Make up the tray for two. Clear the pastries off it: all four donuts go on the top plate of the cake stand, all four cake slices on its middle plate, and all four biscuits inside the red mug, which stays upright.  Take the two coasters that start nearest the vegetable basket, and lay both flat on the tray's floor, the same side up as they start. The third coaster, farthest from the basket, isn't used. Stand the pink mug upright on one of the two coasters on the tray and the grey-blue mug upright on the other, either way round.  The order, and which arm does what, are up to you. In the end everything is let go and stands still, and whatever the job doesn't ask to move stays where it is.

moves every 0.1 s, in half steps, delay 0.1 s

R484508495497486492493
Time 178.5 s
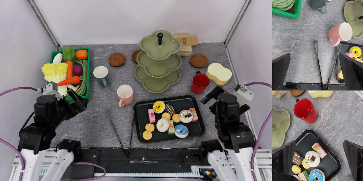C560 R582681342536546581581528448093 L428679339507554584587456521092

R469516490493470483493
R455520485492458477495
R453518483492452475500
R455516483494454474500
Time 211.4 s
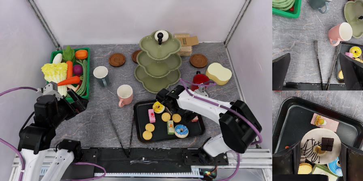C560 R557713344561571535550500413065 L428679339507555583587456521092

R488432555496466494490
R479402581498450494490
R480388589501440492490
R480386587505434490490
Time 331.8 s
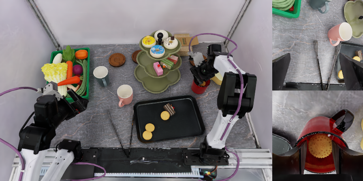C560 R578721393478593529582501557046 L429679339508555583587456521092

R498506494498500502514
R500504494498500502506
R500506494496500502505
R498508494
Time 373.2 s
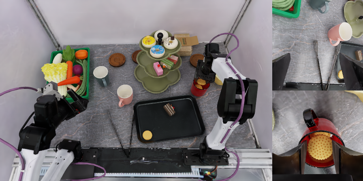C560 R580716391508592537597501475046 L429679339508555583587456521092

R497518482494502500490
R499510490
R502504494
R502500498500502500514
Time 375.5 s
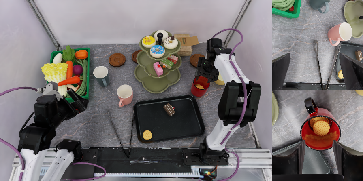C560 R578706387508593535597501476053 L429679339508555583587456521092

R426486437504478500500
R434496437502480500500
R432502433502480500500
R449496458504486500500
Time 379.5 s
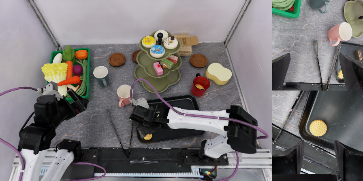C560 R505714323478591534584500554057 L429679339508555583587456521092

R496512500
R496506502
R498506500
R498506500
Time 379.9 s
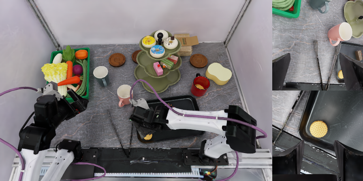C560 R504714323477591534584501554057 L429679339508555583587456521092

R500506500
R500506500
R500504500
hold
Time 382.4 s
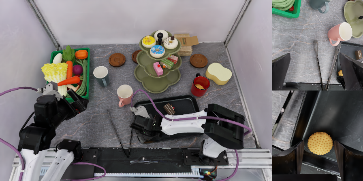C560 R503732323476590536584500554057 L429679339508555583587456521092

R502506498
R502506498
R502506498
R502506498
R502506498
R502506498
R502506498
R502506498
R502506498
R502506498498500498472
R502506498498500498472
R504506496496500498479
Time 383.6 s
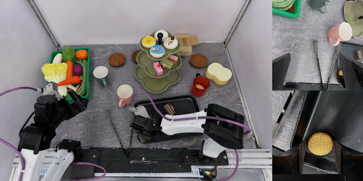C560 R503732323476590537584500554046 L429679339508555583587456521092

R504504494496500498485
R506504494496500498485
R506504494496500498485
R506490494498500500490
R506476496498500504490
R515458493496500498490
R525442490496500494490
R508412495
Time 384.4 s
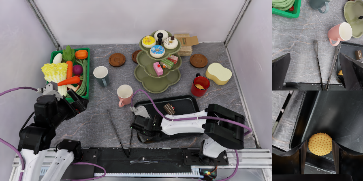C560 R505732322479591536584498554046 L429679339508555583587456521092

R482384503498500504490
R472398506499500508490
R486428501500500506490
R504460496
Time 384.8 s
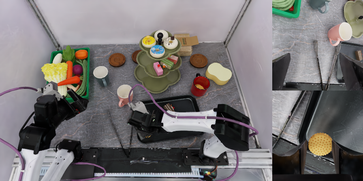C560 R502722323478590536584499554046 L429679339508555583587456521092

R506472494
R498468498
R494468500500500506490
R492468499499500508490
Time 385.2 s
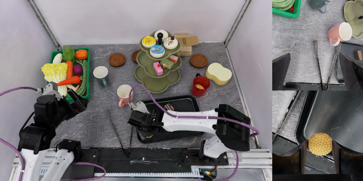C560 R504721322481592535584497554046 L429679339508555583587456521092

R490474501499500508490
R494486500
hold
R502504500
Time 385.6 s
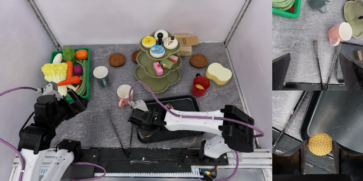C560 R503717322477591535584500554046 L429679339508555583587456521092

R500504502
hold
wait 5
R523498518500494498490
R546492535498490496490
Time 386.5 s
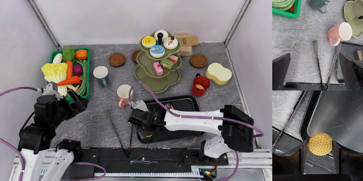C560 R503717322477591535584500555046 L429679339508555583587456521092

R567486549496486496490
R581484554498488496490
R587490546496486494490
R587496542495488492490
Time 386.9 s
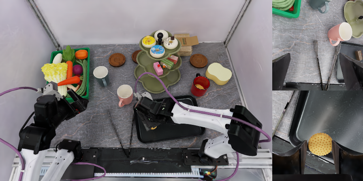C560 R511713333476591535584502554046 L429679339508555583587456521092

R585500542495488492490
R585500542495490492490
R582498540494488494490
R580496539494490496490
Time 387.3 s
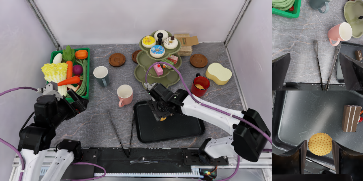C560 R523711343478591534585500553046 L429679339508555583587456521092

R576494539494490496490
R571488543496490498490
R544486527498488500490
R540482533500490502490
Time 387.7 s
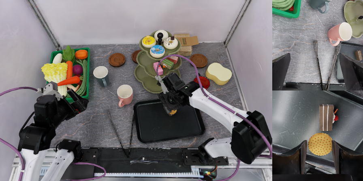C560 R535711350481593532586500551046 L429679339508555583587456521092

R544482537498490502490
R557482548496494502490
R546488537498494500490
R542490535498492500490
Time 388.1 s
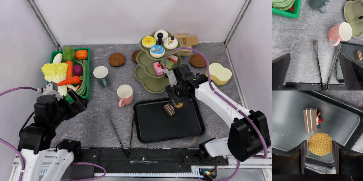C560 R544707359481592533587500549046 L429679339508555583587456521092

R544490533496492500490
R555484548496494502490
R546488537
R542488535496494502490
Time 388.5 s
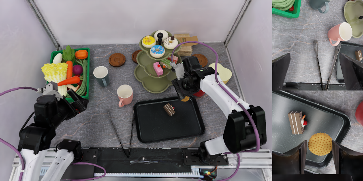C560 R553706366482593533588500548046 L429679339508555583587456521092

R542488533496494502490
R553484548496498502490
R544490535
R542490533496498502490
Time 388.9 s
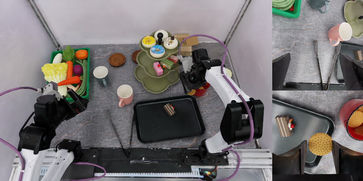C560 R561704374484593532589500545046 L429679339508555583587456521092

R542488535496498504490
R549484545498500504490
R545488539
R536492528
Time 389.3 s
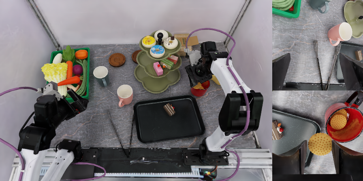C560 R569702381485593533590500543046 L429679339508555583587456521092

R525492522498496504490
R520492523498496504490
R519494519
R519494513
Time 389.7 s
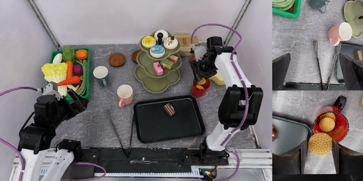C560 R573701386485593533591500542046 L429679339508555583587456521092

R513496509
R508496507
R506496506498496504490
R508496507
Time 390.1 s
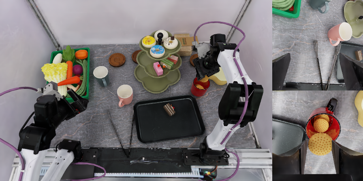C560 R576700388485594532591500542046 L429679339508555583587456521092

R507496509
R506498504
hold
R496500496
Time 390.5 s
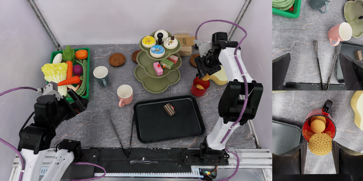C560 R578700390486594532591500542046 L429679339508555583587456521092

R494500496
R494500498
R496500498
hold
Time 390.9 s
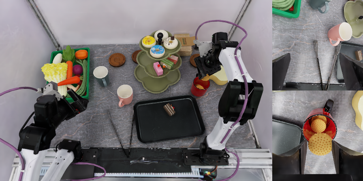C560 R577700389484594531590501543046 L429679339508555583587456521092

hold
hold
hold
hold
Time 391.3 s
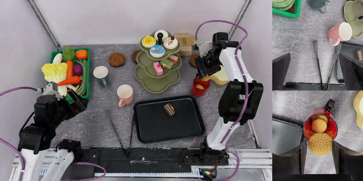C560 R577700389483593531590502544046 L429679339508555583587456521092

R500528504502502500490
R502552506504502500490
R502554506
R500562500
R502552504
R500554502502502500490
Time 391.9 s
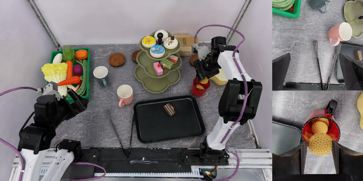C560 R577707389483594531590502544046 L429679339508555583587456521092

R500542500
R502536504
R500536500
R500536498
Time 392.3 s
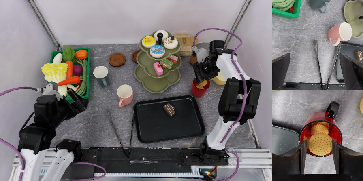C560 R577711389483593531590502544046 L429679339508555583587456521092

R500536498
R500534498
R500534498
R500532496
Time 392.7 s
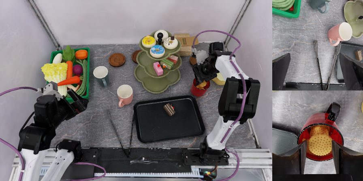C560 R577714389483593531590502544046 L429679339508555583587456521092

R500528496
R500526496
R500522496
R500520496
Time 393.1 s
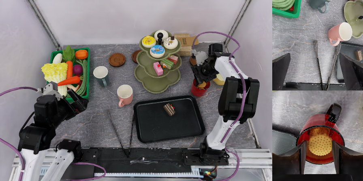C560 R577716389483593532590502544046 L429679339508555583587456521092

R500518494
R500518494
R501516492
R498514494
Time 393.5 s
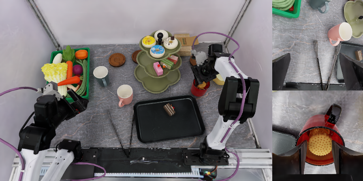C560 R577717389483593531590502543046 L429679339508555583587456521092

R500508498
hold
R500500502500500500514
R500500500500500500507
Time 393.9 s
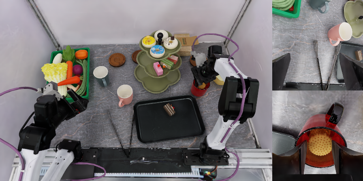C560 R577718389483593532590502543047 L429679339508555583587456521092

R500500498500500500505
hold
hold
hold
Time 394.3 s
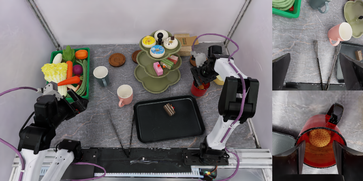C560 R577718389483593532590502543053 L429679339508555583587456521092

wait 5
R500488500502500500500 L527498516510502503492
R500476502506500498500 L552496530520506505492
R500472502508500499500 L558496536524504506493
R500468496506500498500 L552502538520498505500
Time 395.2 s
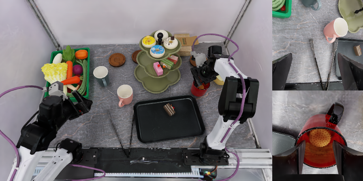C560 R577718388483593532590502543053 L439679339519551584590457505085

R499464488 L543504539518492505500
R497462482502500500500 L562508532514504505500
R497468478 L557508524512506503500
R500456476492502499500 L557508522512508503500
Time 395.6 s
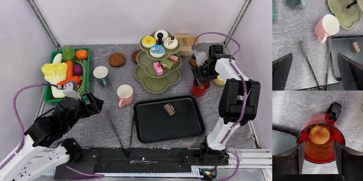C560 R577715388483592534590500543053 L448681342523548585592460497084

R501440478488502501500 L565508520514510501500
R503422480486504501500 L581514517514518503500
R505422488490504501500 L569514515512516505500
R509438485496512500500 L569512517512516505500
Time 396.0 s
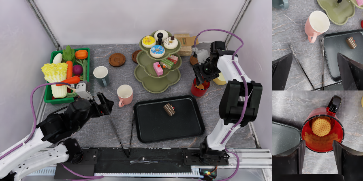C560 R578706387483593532590502543053 L460684343531546583592462487084

R515456479500520500500 L571508517514520505500
R523454482508528499500 L583512516516524507500
R523452490512526497500 L567514513514520507500
R526452478514528497500 L573516511514524507500
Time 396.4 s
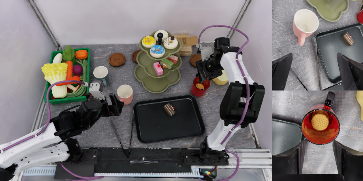C560 R579703385484593533593503536053 L469686345537544582591466478084

R530460470512530495500 L578514509516530505500
R535466462512534495500 L590514508516534505500
R539462463514536495500 L596518506515538509500
R541458463514538495500 L600522505515540509500
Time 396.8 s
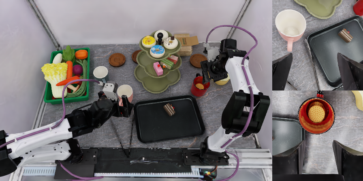C560 R584698379490591539597501522053 L482692346546544578589474463084

R538460465514536495500 L596516504515540509500
R538462465514536495540 L598512505518540507500
R539464463512536495540 L602506505518540505500
R539466463512536495530 L604496505518540503500
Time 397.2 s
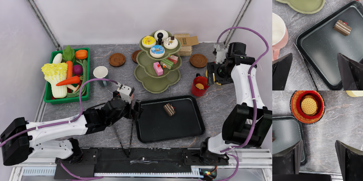C560 R588693373496589545600500509076 L492700347553547571584482449084

R541464463512536495500 L608490507518540503500
R539466459512538495500 L608490509518542503500
R537468460510536495500 L602494507516540503500
R539466455510538495500 L600502509516544507500
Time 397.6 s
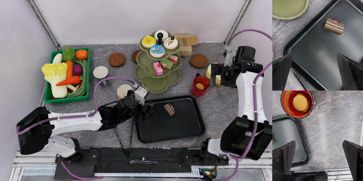C560 R593689367505586550600499492092 L505705348562548562574490434084

R543464451510538495500 L600506509515546509500
R537472454508534497500 L586498508514540505500
R538470448508536497500 L578500509512532503500
R540468445508538497500 L571504511510524499500
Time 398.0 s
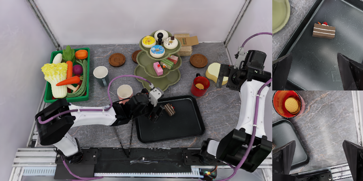C560 R599683361515582555597499475092 L519710349569551551560498420084

R544466441510542497500 L565512514508516497500
R542466443508540497500 L553520516506510494500
R533472450508534497500 L539518513506506494500
R522486465502524498500 L531498510507504492500
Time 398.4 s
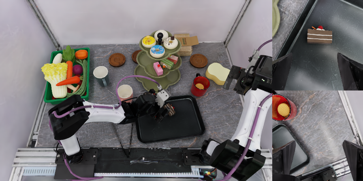C560 R605677353526578557591500458092 L525717351570553547556500417084

R518490471502520498500 L529482510507504490500
R518492475500518498500 L526470508507504488500
R518490473500520498500 L524470506507504488500
R518488475502518498500 L520474503505504490500
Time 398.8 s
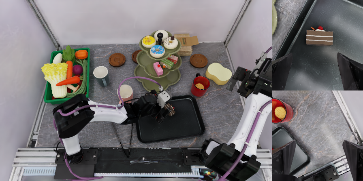C560 R607676350530577556587501451092 L526718351571552548555500417084

R516486477502518498500 L518478503505504492500
R515486479502516498500 L516482503502502494500
R515486479502516498500 L512486503
R515486481502514496500 L506494500
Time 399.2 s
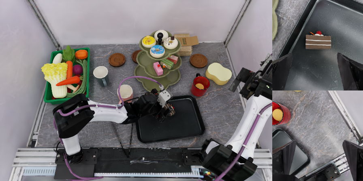C560 R609675347533577555584502446092 L528715352573548548554500416084

R511486487502512496500
R507488490500508496500 L498504498
R506490494500506496500 L498506498
R506492494498506498500 L498504498
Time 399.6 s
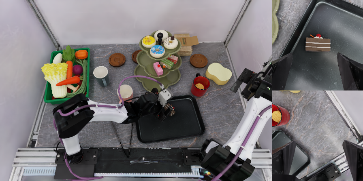C560 R610674346535576555583503444092 L528714352574548548554500416084

R506492494500506496500 L498504498
R506492494 L498504498
R504490498 L498504498
R502490500 L498504498
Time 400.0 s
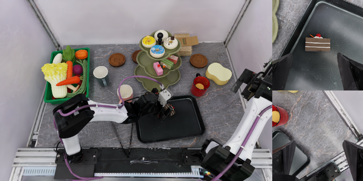C560 R610674345537576554581502442092 L528714352574548548554500416084

R502492500 L498504498
R502492502 L498504500
R502492502 L498504500
R500492502 L496504500
